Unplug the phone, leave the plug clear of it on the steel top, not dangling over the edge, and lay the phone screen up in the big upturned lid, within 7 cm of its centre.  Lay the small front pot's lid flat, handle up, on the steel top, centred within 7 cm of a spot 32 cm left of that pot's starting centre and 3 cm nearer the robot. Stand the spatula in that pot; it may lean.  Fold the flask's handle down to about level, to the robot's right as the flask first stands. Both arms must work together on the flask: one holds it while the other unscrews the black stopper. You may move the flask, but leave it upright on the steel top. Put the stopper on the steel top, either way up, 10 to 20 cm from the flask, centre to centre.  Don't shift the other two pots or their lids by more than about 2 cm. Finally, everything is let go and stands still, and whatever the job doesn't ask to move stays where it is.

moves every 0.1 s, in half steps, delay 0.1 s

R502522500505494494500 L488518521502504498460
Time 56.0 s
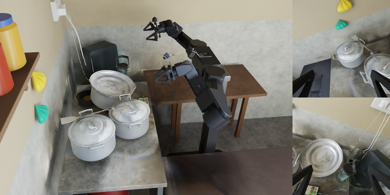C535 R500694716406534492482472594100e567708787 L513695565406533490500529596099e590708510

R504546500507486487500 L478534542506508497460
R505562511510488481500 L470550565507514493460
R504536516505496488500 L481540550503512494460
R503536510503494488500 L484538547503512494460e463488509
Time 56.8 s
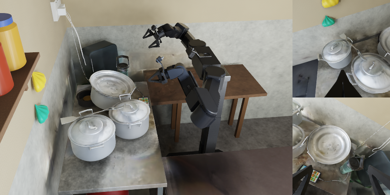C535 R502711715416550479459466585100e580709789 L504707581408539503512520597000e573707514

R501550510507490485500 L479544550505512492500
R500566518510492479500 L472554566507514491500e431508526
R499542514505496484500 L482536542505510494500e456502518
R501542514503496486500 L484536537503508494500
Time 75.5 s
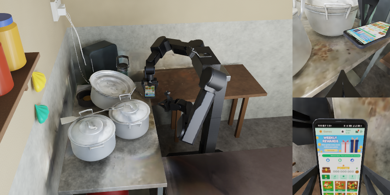C535 R509792692498599485400499506079e535726770 L524803658417531547549500587000e556790566

R478378502494516518490
R451406503496518518490
R436424502496514518490e496448498
R424454501497514512490e483456486
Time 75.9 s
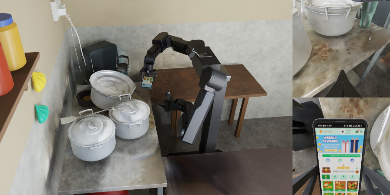C535 R502775692488598483402491516079e536719772 L524803658417531547549500587000e556790566

R411474504501514512490
R414490498499514508490
R416490496499512508490
R412488500499512510490
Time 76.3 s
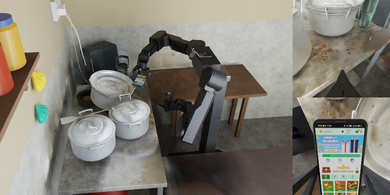C535 R488774692483597485404487524079e532715768 L524803658417531547549500587000e556790566

R410484499497512510490e471478471
R436482500497510508490e480474480
R435482504501510508490
R430488499499510508490
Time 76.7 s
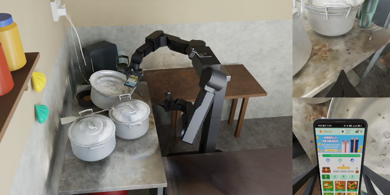C535 R476775692479597486406484530079e526714763 L524803658417531547549500587000e556790566

R412486496499512510490
R436482498497510508490
R436482502497510508490
R426484501497510508490
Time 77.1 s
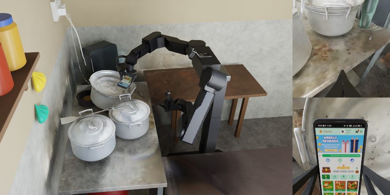C535 R464776691475596487408481535079e521714758 L524803658417531547549500587000e556790566

R410486497499512510490
R440482498499508508490
R448496501497506506490
R444506501497506506490
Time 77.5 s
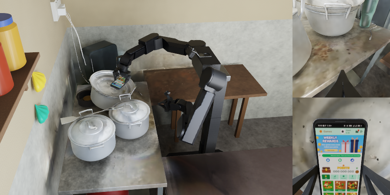C535 R453777690472595488411478539079e517715752 L524803658417531547549500587000e556790566

R446510501500508504490
R464516499
R474522502
R478522504
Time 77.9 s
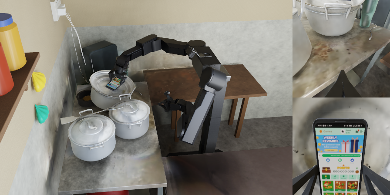C535 R444781690469594489412477542079e514716748 L524803658417531547549500587000e556790566

R482514500
R484508500
R486500499
R488500499
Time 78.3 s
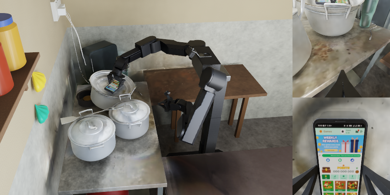C535 R442785690470595489412477542079e513718746 L524803658417531547549500587000e556790566

R492502499
R492506499
R490506499
R490504499
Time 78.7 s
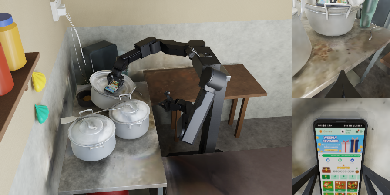C535 R441787690469594489412477542079e512719745 L524803658417531547549500587000e556790566

R494498499
R496498502
R498498502
R498498502
R498498502
R498498504
R498498504
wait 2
R500500502500500500523
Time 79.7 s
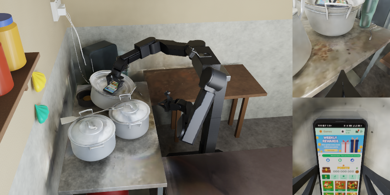C535 R440787690469594488412476542079e512719744 L524803658417531547549500587000e556790566

R500498502500500500523
R510472505500500500517
R519446508
R526428519494506501500
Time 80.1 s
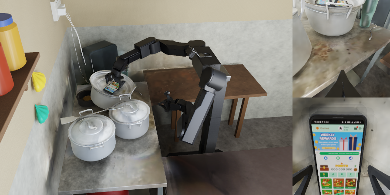C535 R442786691471595491412478542099e513718746 L524803658417531547549500587000e556790566

R521414532489516505500
R526422549490524503500
R529434555488528499500
R529434555486528499500
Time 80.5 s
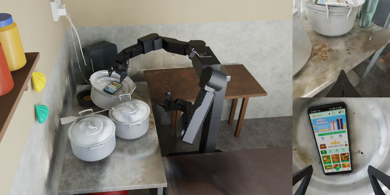C535 R446774701470595491422481560099e520714755 L524803658417531547549500587000e556790566

R527430559486530501500
R529428559488530501500
R529430559488530501500
R527430557486530503500
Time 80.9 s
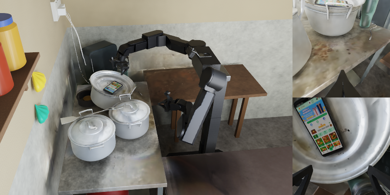C535 R450763715469595491440488579099e528711765 L524803658417531547549500587000e556790566

R529432559488532501500
R528432561488532501500e553464537
R527430557488530503500e551462533
R526438561492530501500
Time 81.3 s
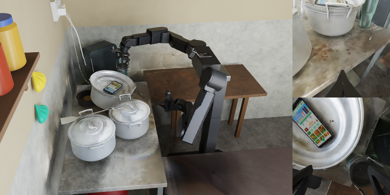C535 R453751728467594491462496592099e537707772 L524803658417531547549500587000e556790566

R529454557488530497500
R521468556488530499500
R515474558488530501500
R511482535492516501500e527482513
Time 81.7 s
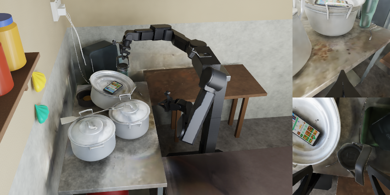C535 R457747739468594492484503599099e543704776 L524803658417531547549500587000e556790566

R503500528494512501500e515484507
R497516530498514500500
R499526534496516498500
R501528530496514498500
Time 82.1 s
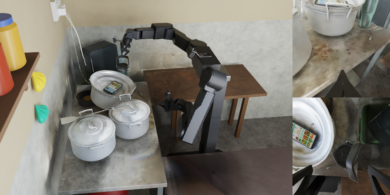C535 R455747744466594491492506599099e545703777 L524803658417531547549500587000e556790566

R504522524496510498500
R503520514
R503518510
R503522506e502492500
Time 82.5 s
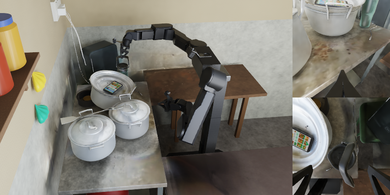C535 R455751746466594492496507600099e545704777 L524803658417531547549500587000e556790566

R503520506e500492498
R501512508
R494500503
hold
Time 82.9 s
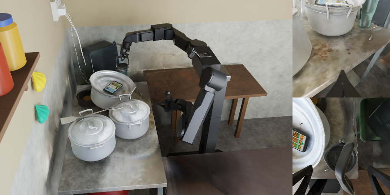C535 R455756747467594492497507600099e545704776 L524803658417531547549500587000e556790566

hold
R502496500
R502496498
R500496496
hold
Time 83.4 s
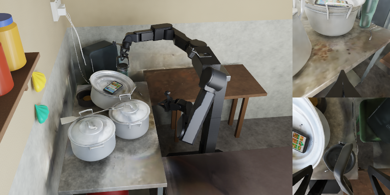C535 R455756747467594492497507600099e545704776 L524803658417531547549500587000e556790566

hold
R502500500500496500460 L500500500500500500540
R502500502502490500460 L500500500500500500540
R501500506502494500460 L500500500500500500540
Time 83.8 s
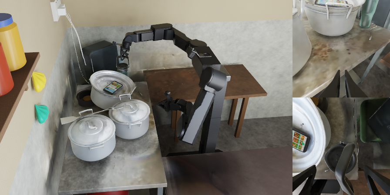C535 R455755746467594490493508599066e545704776 L524803658417531547549500587029e556790566

R501500510502502500460 L500500500500500500540
R501498512500502500460 L500500500500500500540
R501498508500500500466 L500500500500500500540
R499498510500502500481 L500500500500500500526
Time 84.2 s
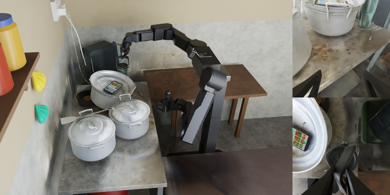C535 R455755746467594490492508599020e545704776 L524803658417531547549500587087e556790566

R501500508500502500481 L500500500500500500512
R501500508500502500482
R501500506
R501482506
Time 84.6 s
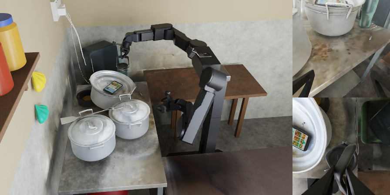C535 R455755747467594490493508599020e545703777 L524803658417531547549500587099e556790566

R501464506
R508454501500498502490
R514448497499496506490
R540456486499488508490
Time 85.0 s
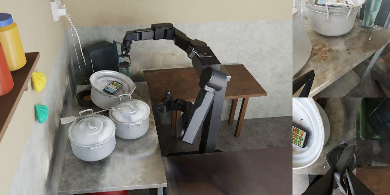C535 R458752750470595491495508600020e548703778 L524803658417531547549500587099e556790566

R561468472499482508490
R551478469499484506490
R550476465499482506490
R556472461499480508490e547490516
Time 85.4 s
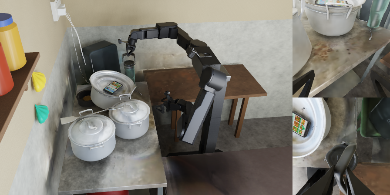C535 R468751749471595489488508599020e556703782 L524803658417531547549500587099e556790566

R549472467499482508490e541490514
R552480465499484506490
R557488451500480504490
R544486456500482504490
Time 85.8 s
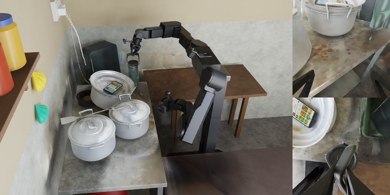C535 R479750745471595487480507598020e563702785 L524803658417531547549500587099e556790566

R539484451500484504490
R538484439499482506490
R543486430499480506490 L489506529504504504500
R537488431499482506490 L481512556507508511500
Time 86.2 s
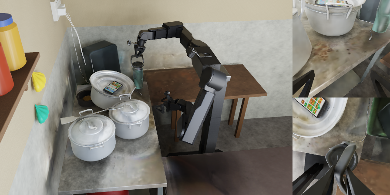C535 R487750738473595485473508596020e567703786 L524802659418528549551499586099e556790567

R521484446499484506490 L479516550505506509500
R518486441499484506490 L481520552505506509500
R516486433499484506490 L480524560507506511500
R516486437499484506490 L483524553505504507500
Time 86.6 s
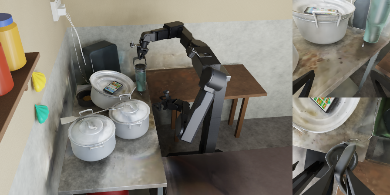C535 R491751732473595483469508595020e566703786 L519803670419517556557500582099e555791572

R513488425499482506490 L487526555506506505500
R512490419499482506490 L484530559507508507500
R513490425500480504490e463478484 L487530551504504504500
R515494423500480504490e460478482 L487528553504504504500
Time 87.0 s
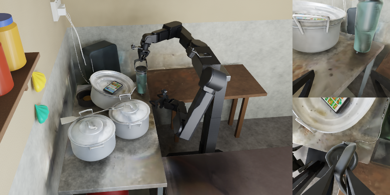C535 R492751721474594480463509592020e562702784 L516805681421509561561500579099e554793580

R515494425502484504490 L486530561507508509500
R513494429502482504490 L487530551506504505500
R518498421502480502490 L474526542
R520502421500484502490 L460520540
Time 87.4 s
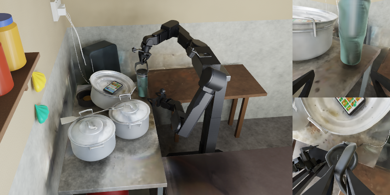C535 R494751713473594480459508591020e556699781 L512808690424502565565500576099e552794588

R519508427500482502490 L449510547
R517510447500484502490 L447500545
R511508471500490502490 L455500528
R508506477500492502490 L464506523
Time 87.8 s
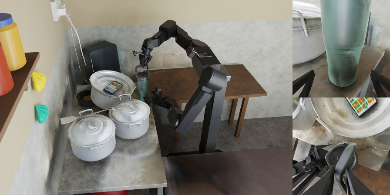C535 R495754706475594479455508589020e551698779 L504808698424503564564500576099e549793595

R508508477500492502490 L472506521
R510510479500492502490 L474502522
R510508479500490500490 L478498520
R510508481502492500490 L485502515
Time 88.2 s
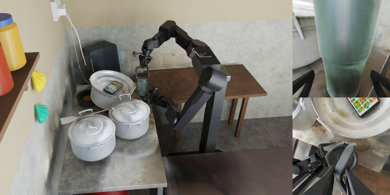C535 R495755705474594478454508589020e551699779 L500809701424503564564500577099e547791598

R508506483502494500490 L485502513
R508506483502492500490 L485500513
R510506483500492500490 L483498514
R510506483500492500490 L484498517
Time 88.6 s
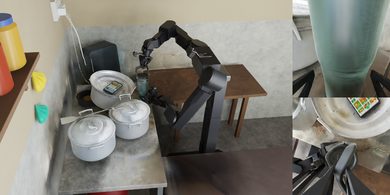C535 R495755705474594478454508589020e550699779 L497809703423503564564500577099e546791600

R510506483500494500490 L489500513
R507506487 L493500507
R505504492 L495502506
L495500506
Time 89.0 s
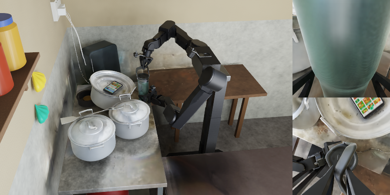C535 R496755703474594477452508587020e549699778 L496809704423503564564500577099e545790602

L495500506
L497498506
L500498504
hold
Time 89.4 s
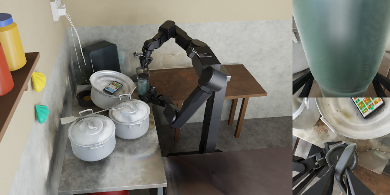C535 R496755703474594477452508587020e549699778 L496809704423503564564500577099e545790602

hold
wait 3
R500500500500500500540 L500500500500500500461
R502500500500500500540 L500500500500500500461
R497498510502502498540 L500500500500500500474
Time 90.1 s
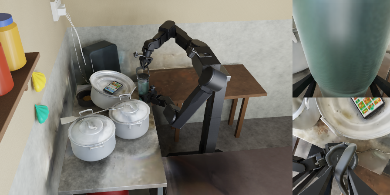C535 R496756703474594477452508587045e549699778 L496809705424503564564499577080e545790602

R492494517502502496540 L500500500500500500480
R486492525503506494540 L500500500500500500480
R477492532500510496529 L500500500500500500480
R475488532500510496512
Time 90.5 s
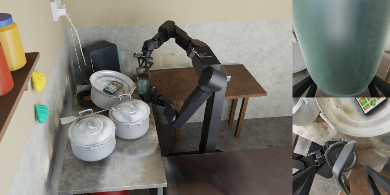C535 R496756704478595479451508587098e549699778 L496809705424503564564499577080e545790602

R476486536500512496500
R474486538500512498500
R476488540498512496500
R471496551489510493500
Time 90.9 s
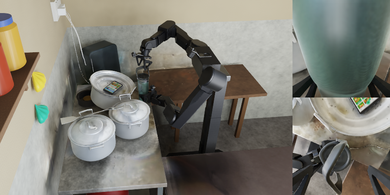C535 R494756708481596480453509588100e551699779 L496809705424503564564499577080e545790602

R466500563477510488500
R458514578471516485500
R459528576467516483500
R463536569465514483500
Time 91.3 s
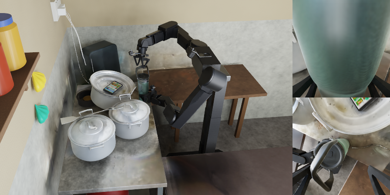C535 R491759716493592462454530583100e555702782 L496809705424503564564499577080e545790602

R463540569467514485500
R468546563469514483500
R470548557473514483500
R477544548479512486500
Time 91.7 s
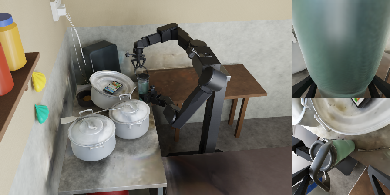C535 R487766722501581442460554574100e555706782 L496809705424503564564499577080e545790602

R480540538483510488500
R483524527489510491500
R484516521495510491500
R489488513507514495500
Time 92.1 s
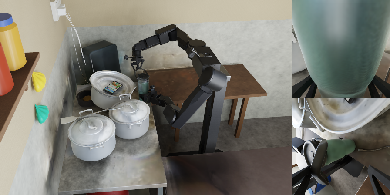C535 R485772727504575434468563571100e554708782 L496809705424503564564499577080e545790602

R489468513517518494500
R496440498524514498500e521486508
R499426490528514501500e518484506
R509432473526514500500
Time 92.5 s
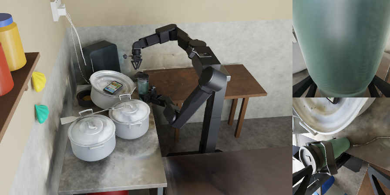C535 R484767729501586449484551584100e554706782 L496809705424503564564499577080e545790602

R513448469530516501500
R521468450530512499500
R525478432528508499500
R531492423530508497500
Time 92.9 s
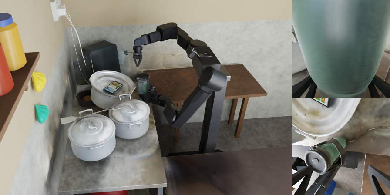C535 R487762723498595469499531595100e551703780 L496809705424503564564499577080e545790602

R533498427530508497500
R523494446518500500500
R518494456514500499500
R515494469518512500500
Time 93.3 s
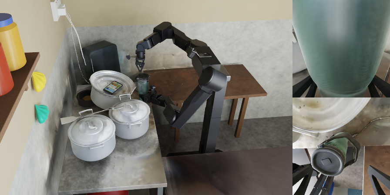C535 R492763714499599486508514599100e540699773 L496809705424503564564499577080e545790602

R514496457518506498500
R512492459512498499500
R508498477506500501500
R507500485504502500500
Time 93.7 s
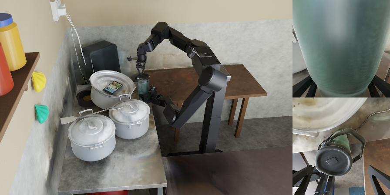C535 R494764708500600496512504599100e533698767 L496809705424503564564499577080e545790602

R508502483504502498500
R508502481
R508504481502500498500
R506504482
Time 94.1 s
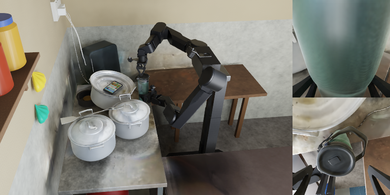C535 R495765706500600499514501599100e530698764 L496809705424503564564499577080e545790602

R506504480502500498500
R505502488
R503498492e494510497
R502496496
